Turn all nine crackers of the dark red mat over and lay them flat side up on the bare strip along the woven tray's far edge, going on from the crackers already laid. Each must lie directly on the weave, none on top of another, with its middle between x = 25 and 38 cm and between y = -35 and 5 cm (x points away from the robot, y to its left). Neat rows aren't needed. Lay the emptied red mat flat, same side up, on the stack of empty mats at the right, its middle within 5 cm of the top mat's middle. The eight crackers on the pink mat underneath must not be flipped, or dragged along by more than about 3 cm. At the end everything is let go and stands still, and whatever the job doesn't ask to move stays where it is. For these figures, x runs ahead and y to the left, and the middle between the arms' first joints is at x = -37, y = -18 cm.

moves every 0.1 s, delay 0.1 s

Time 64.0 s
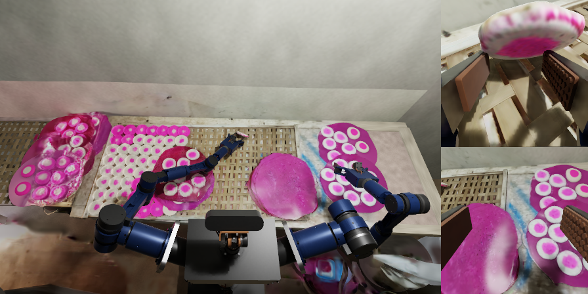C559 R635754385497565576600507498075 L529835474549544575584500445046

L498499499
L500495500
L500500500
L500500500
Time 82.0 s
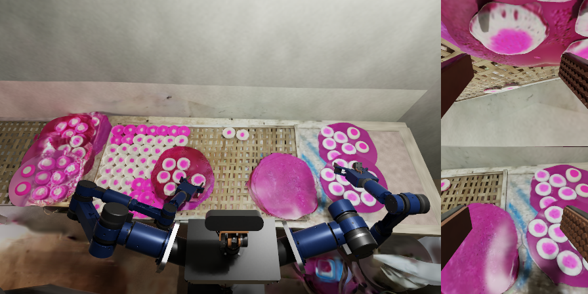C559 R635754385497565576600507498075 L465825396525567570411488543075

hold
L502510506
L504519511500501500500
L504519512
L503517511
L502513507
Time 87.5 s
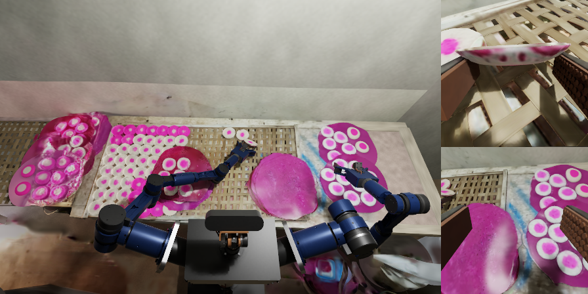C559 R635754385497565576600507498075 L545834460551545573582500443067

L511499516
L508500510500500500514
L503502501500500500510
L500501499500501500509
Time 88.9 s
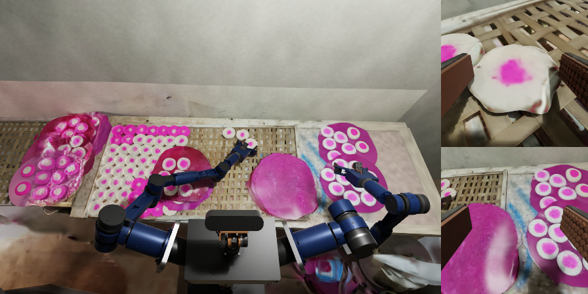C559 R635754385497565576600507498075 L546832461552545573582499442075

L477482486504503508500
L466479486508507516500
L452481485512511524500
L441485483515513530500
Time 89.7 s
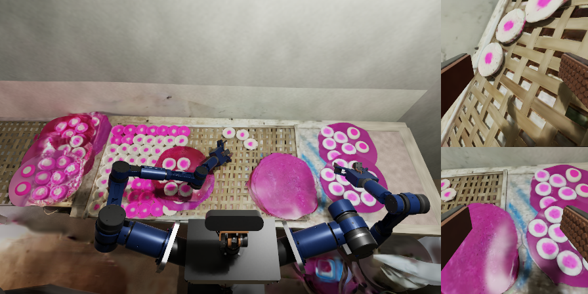C559 R635754385497565576600507498075 L508820446541554573536564432075

L436495483512519533500
L435497483511519533500
L436498484510519532500
L434498485509520533500
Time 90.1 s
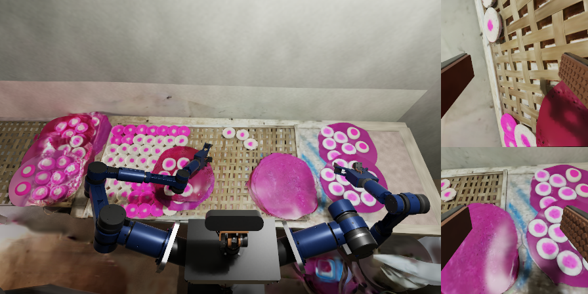C559 R635754385497565576600507498075 L481819438534560572478580444075

L436499484508521533500
L434499485508521532500
L434501483507523532500
L434502484506523532500
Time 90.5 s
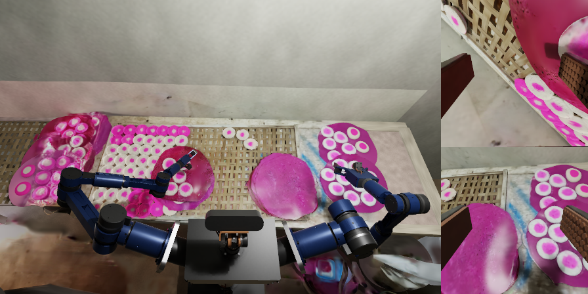C559 R635754385497565576600507498075 L454818430526566570425560471075

L436504485505522530500
L438505486504521528500
L449508489503517523500
L462512491502513517500
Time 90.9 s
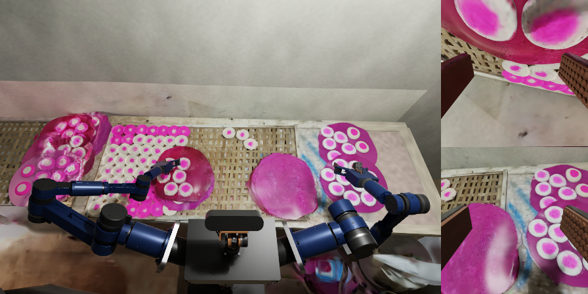C559 R635754385497565576600507498075 L429820424520572567403522505075

L480508495501506508500
L493502499
hold
hold
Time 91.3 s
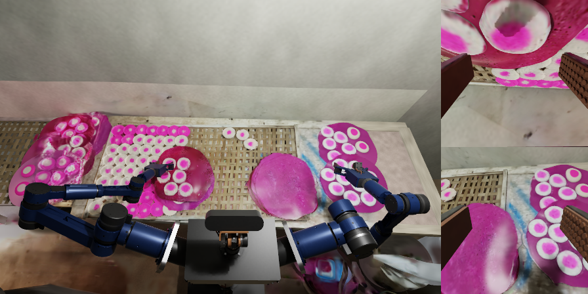C559 R635754385497565576600507498075 L422823422517573566402511514075

L502511505
L505522510499501500500
L505523510
L504520510
L503515506
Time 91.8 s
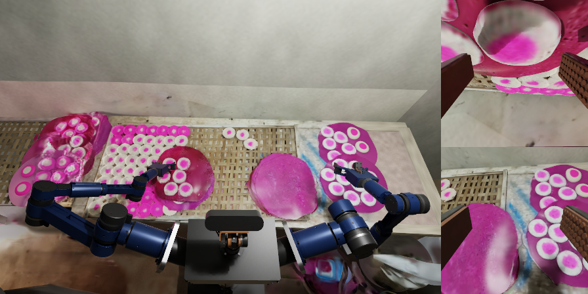C559 R635754385497565576600507498075 L423830425518573566402511515075

L501510503
L500505501500500500470
L500501499500500500470
L500499499500500500478
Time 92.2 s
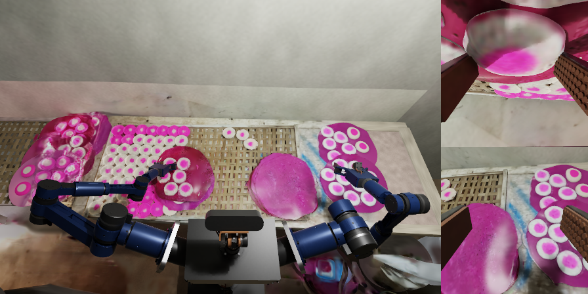C559 R635754385497565576600507498075 L424834427518573566402511515067

L500499499500500500481
L499498499500500500481
L500499500500500500481
hold
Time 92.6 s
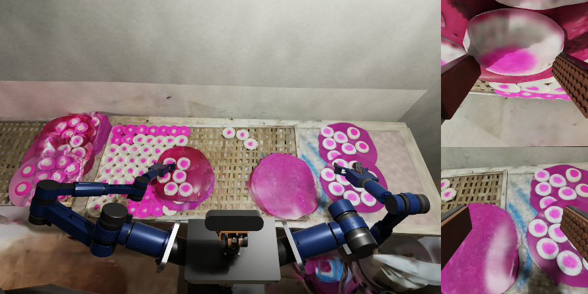C559 R635754385497565576600507498075 L423833426518573566402511515065

hold
L500495500
L500489500
L500489500498491492490
L500490501496481483490
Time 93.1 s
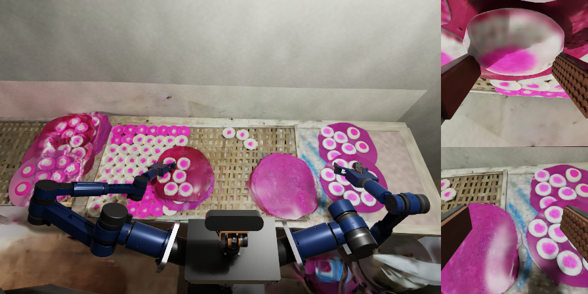C559 R635754385497565576600507498075 L423831426518573565402514512065

L501489502494474476490
L502488502494469471490
L503487504495466468490
L505488505495466466490
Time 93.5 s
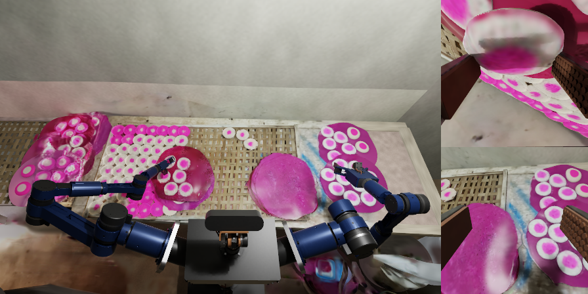C559 R635754385497565576600507498075 L424826427518572567419550468065

L508489507496467465490
L510489509497467465490
L514491511497468464490
L518491514498469462490
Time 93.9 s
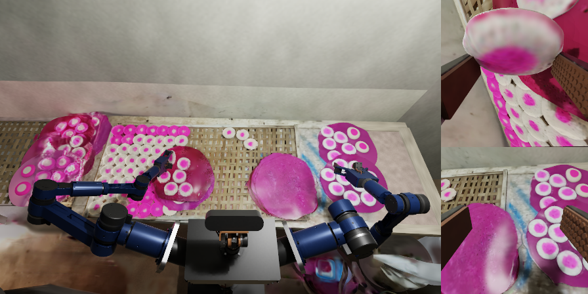C559 R635754385497565576600507498075 L428821430519566573483575437065

L523493519499470461490
L528494523500471461490
L539495530501474460490
L547496536502475459490
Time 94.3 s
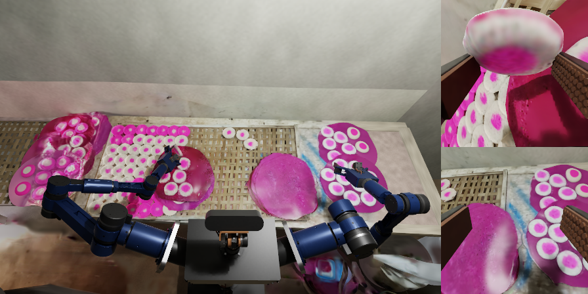C559 R635754385497565576600507498075 L438818440519554582557561446065

L551499540503479465490
L555501541503484470490
L551503542503487477490
L554504542503489481490
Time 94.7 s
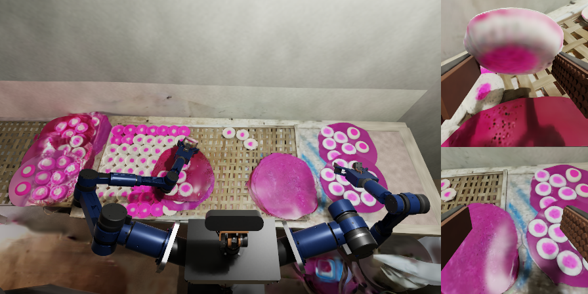C559 R635754385497565576600507498075 L458818458517542589593524472065

L554506541503492485490
L553508541503494488490
L547512538502495492490
L542513534501496495490
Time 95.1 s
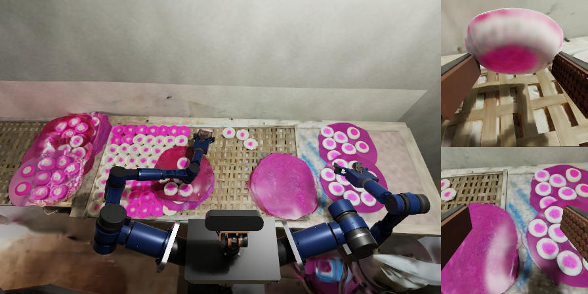C559 R635754385497565576600507498075 L478821477513534593599504485065

L531517524500497497490
L521519516
L510518508
L504516502498500500490
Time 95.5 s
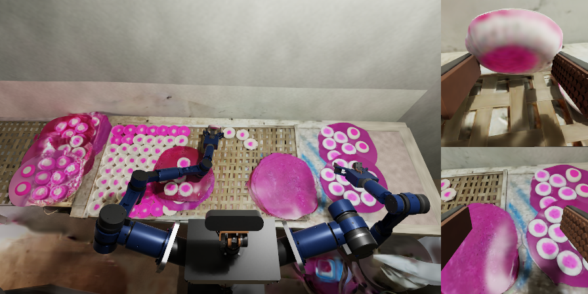C559 R635754385497565576600507498075 L490828487511534594599500488065

L500514494495500500490
L499510488494500501490
L498509487494500501490
L498509488493500501490
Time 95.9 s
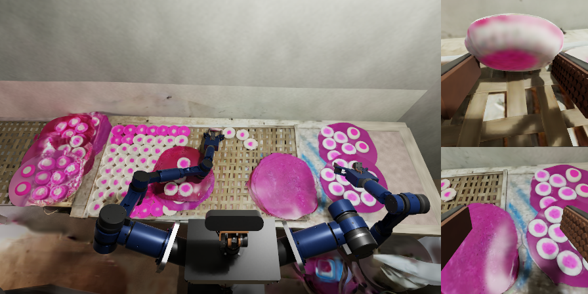C559 R635754385497565576600507498075 L490833484510540591599501488065

L499508491495500500490
L499505495497500500490
L499500498
L500495500
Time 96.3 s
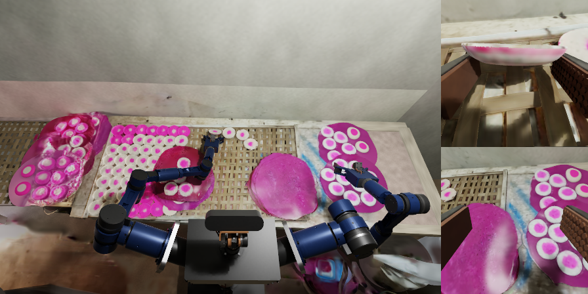C559 R635754385497565576600507498075 L489836481510546588599500488065

L501496508
L502499516
L501501511500500500514
L500502503500500500512
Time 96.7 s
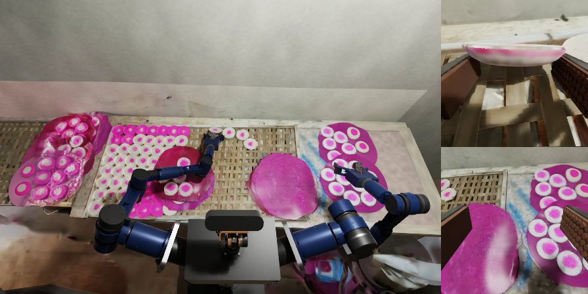C559 R635754385497565576600507498075 L490835484510546588599500488065

L500501501500500500510
hold
hold
hold
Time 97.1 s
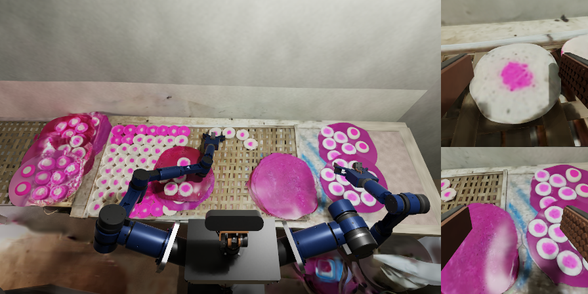C559 R635754385497565576600507498075 L490836485511546588599500488075

hold
L499499494
L498497488
L498492484
L497487482
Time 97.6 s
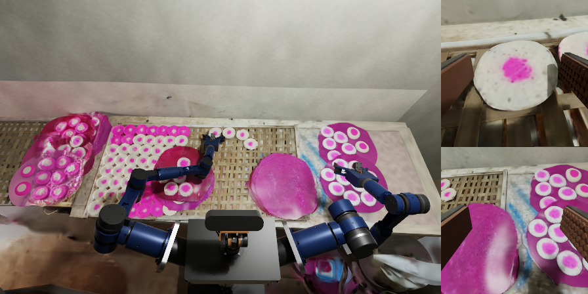C559 R635754385497565576600507498075 L490834481510546588599500488075

L491481479501507512500
L485476475501513525500
L477479472501519534500
L475484469501524540500
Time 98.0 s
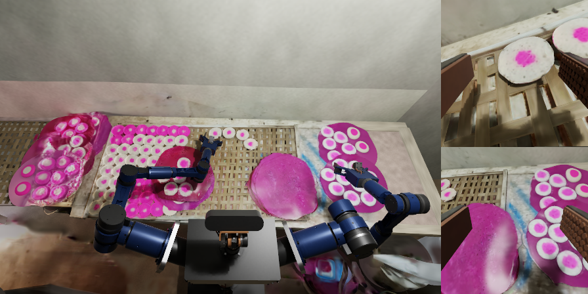C559 R635754385497565576600507498075 L485826471511548587593527474075

L473488469502525541500
L473490469502526542500
L472493470502526541500
L472494470502528541500
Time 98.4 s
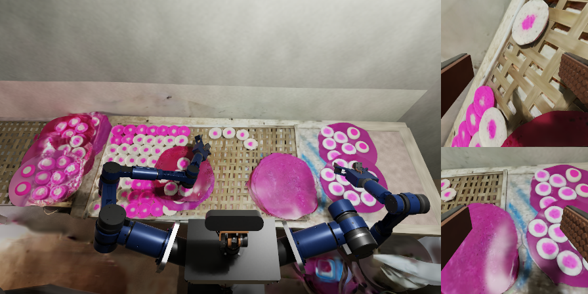C559 R635754385497565576600507498075 L474821457512553584540574447075

L472495470502528541500
L472496470502528541500
L473497470502529540500
L473498471502530539500
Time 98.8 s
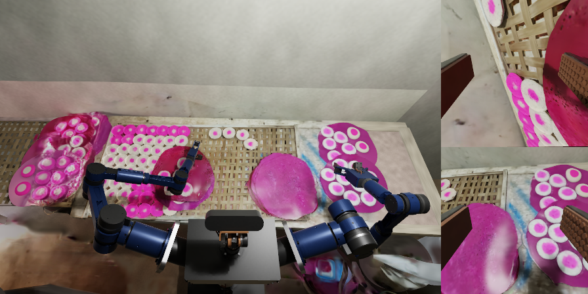C559 R635754385497565576600507498075 L463819444513559580463578449075

L473500471503531538500
L473500471503531538500
L473503473503529536500
L474504473502529534500
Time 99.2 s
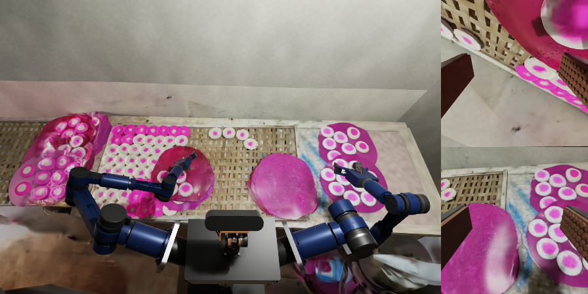C559 R635754385497565576600507498075 L452819431514564576409539485075

L478509478502524528500
L483512484502519521500
L492508490500510511500
L497503497
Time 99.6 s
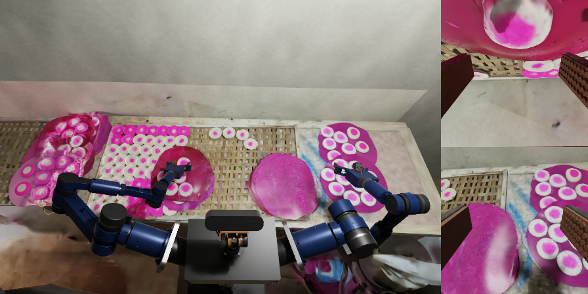C559 R635754385497565576600507498075 L444823422514567573402502518075

hold
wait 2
L501509507
L503518513500500499500
L503519513
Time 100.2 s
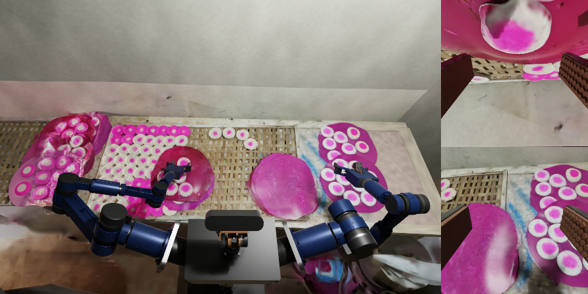C559 R635754385497565576600507498075 L444825424515568572402501519075

L502518511
L501513507
L501510504
L501505500500500500471
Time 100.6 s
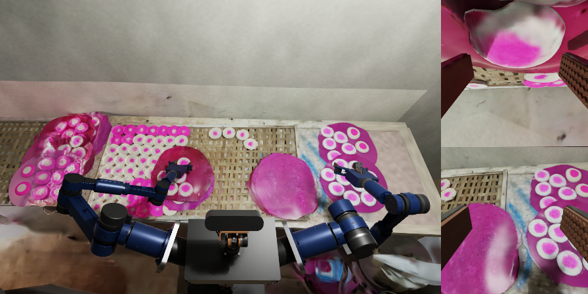C559 R635754385497565576600507498075 L445832428515567572402501519075

L500500498500500500471
L500499499500500500479
L500500500500500500486
L500500499500500500486
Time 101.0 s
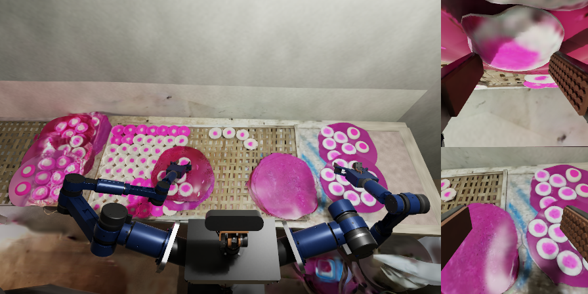C559 R635754385497565576600507498075 L445832428515567573402501519060

L500500499500500500486
L500495500
L500489500
L500489500499491490490
L500490501497482481490
L501490501495476474490
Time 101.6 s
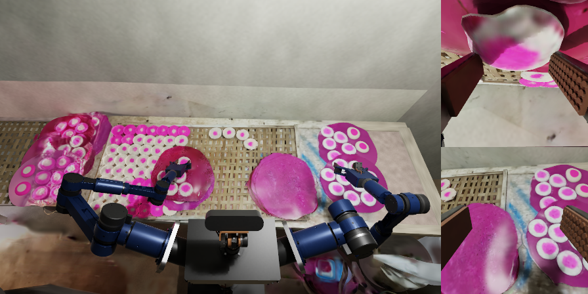C559 R635754385497565576600507498075 L445829428515567573401512508060

L502488501495472468490
L504488502495470465490
L505488503496468462490
L508488504496469461490
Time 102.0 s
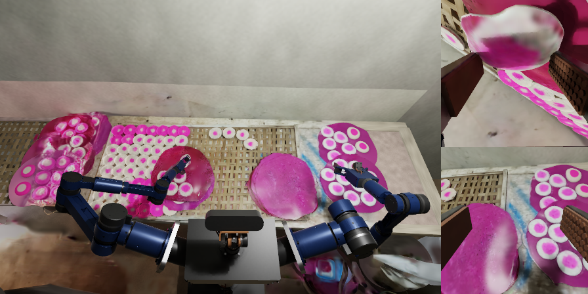C559 R635754385497565576600507498075 L446824429515565574426558465060

L511489505496470461490
L515490507497471461490
L520490508498473460490
L526492511498474458490
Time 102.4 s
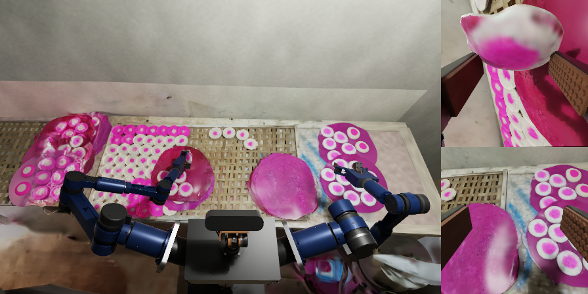C559 R635754385497565576600507498075 L452819431518559579496580441060

L531493514498475457490
L543495519498479457490
L552496523498481456490
L557497526498486462490
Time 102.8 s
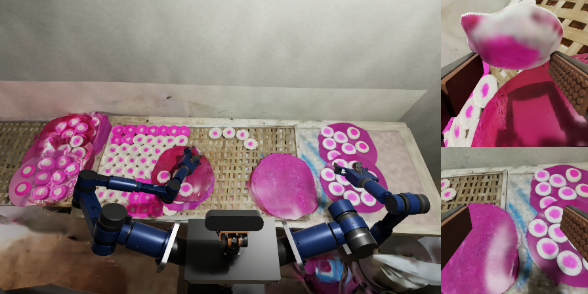C559 R635754385497565576600507498075 L467817439523548585567556450060

L559500528498491468490
L562501528499494474490
L561503527499497480490
L561506527499499485490
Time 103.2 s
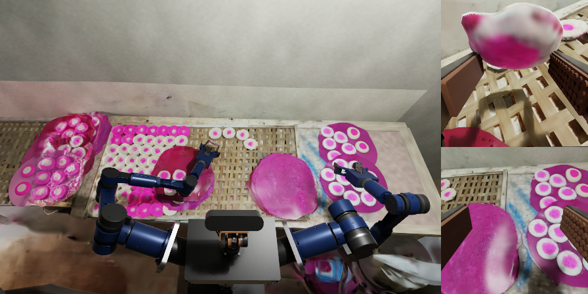C559 R635754385497565576600507498075 L492817451531538587590517461060

L559508528499501488490
L556510525500502491490
L548512523500502495490
L536516516500502497490
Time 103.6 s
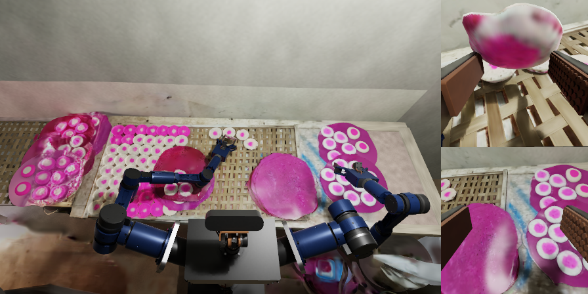C559 R635754385497565576600507498075 L516822463538533586592501460060

L523518512
L511518505499501501490
L505516500498501501490
L498513495496500502490
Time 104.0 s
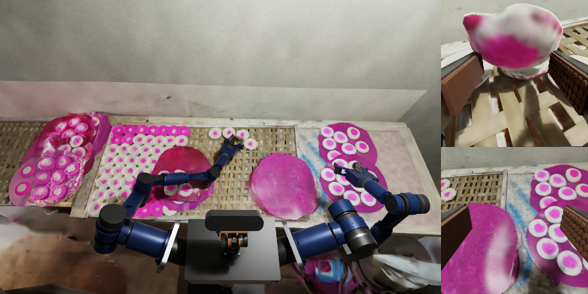C559 R635754385497565576600507498075 L525829468540533585591500458060

L495510489494500503490
L495509488494500502490
L495509489494500502490
L496507492495500502517
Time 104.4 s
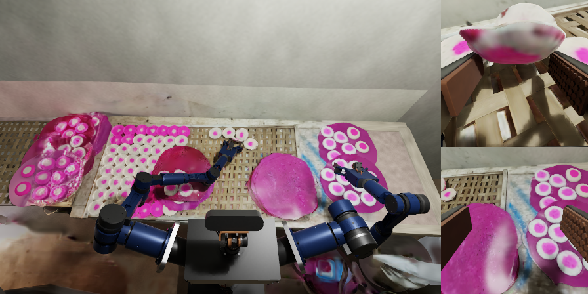C559 R635754385497565576600507498075 L523833464538541583591500458060

L497505495497500501517
L499503498499500501513
hold
hold
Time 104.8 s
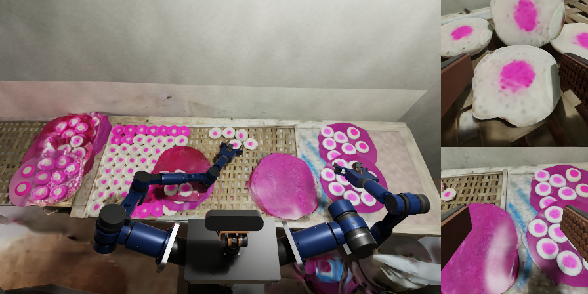C559 R635754385497565576600507498075 L522835462538545581591500458075

hold
hold
hold
L497499494
L495497489
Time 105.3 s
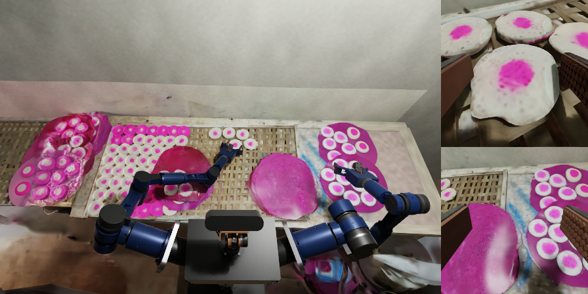C559 R635754385497565576600507498075 L522835462538545581591500458075

L493492486
L492487484
L480482481503504509500
L469478478506508518500
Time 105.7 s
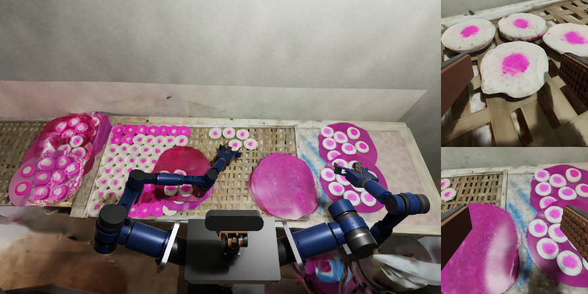C559 R635754385497565576600507498075 L518831455537546581590503457075

L455481475509512527500
L447486471511515535500
L443490468510517537500
L440492469510518538500
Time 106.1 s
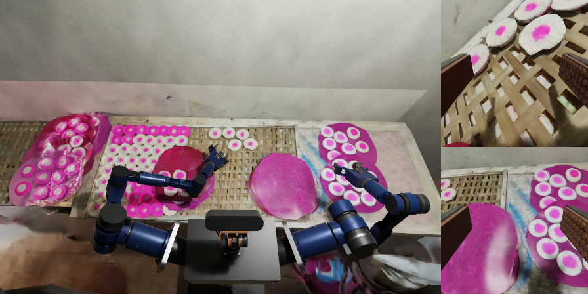C559 R635754385497565576600507498075 L499823443532550581567548444075

L439494469510519538500
L439495469509520538500
L439497470508520538500
L440498470507520538500
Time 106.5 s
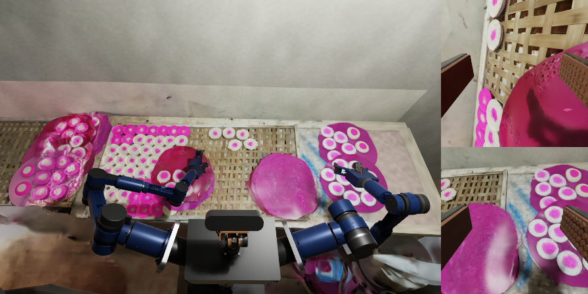C559 R635754385497565576600507498075 L473820429526555579508581442075

L439500469506521538500
L437500469506522539500
L438501470505523538500
L437502469504523538500
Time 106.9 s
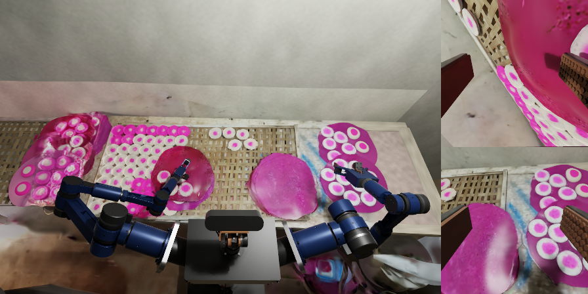C559 R635754385497565576600507498075 L448819416519560578442571459075

L438504471503522536500
L441507471502523535500
L453510478501518527500
L462514483501513521500
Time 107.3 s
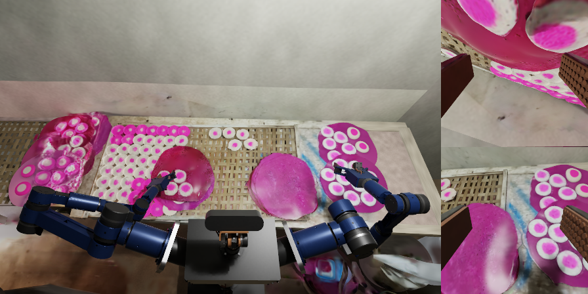C559 R635754385497565576600507498075 L424821404513565575405530490075

L480509491501507511500
L493503497
hold
hold
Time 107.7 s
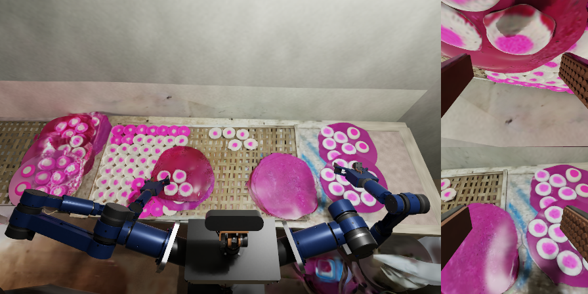C559 R635754385497565576600507498075 L417824400511566574401517499075

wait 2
L502509506
L503518513499500500500
L504518513
L503516512
